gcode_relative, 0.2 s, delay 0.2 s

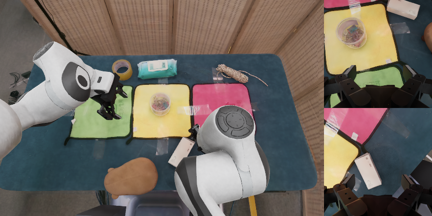R 338 -157 183, 2 -2 -100, -78 -63 0, 85. L 480 156 171, -7 -42 -90, -99 13 1, 85. Camera 221 -30 829, 37 4 -93, 7 -100 -1

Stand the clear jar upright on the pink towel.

T1 G91 G1 X0.9 Y12.2 Z-15.3 A0.0 B0.1 C4.9 S85.0
T2 G91 G1 X18.0 Y-12.2 Z-16.1 A-3.2 B0.4 C-0.8 S85.0
